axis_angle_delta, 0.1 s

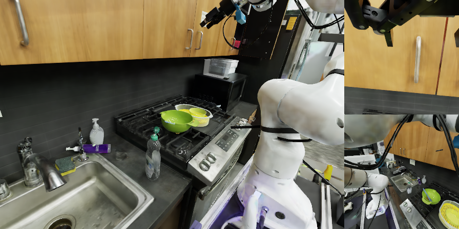R 512 -340 799, 73 13 -67, 17 -98 0, 88. Camera 0 515 727, 56 -72 -41, -76 -64 9

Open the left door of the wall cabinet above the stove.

position: 1.0 0.3 -1.0; rotation: 0.27 0.66 -0.70 0.6; gripper: 4.8
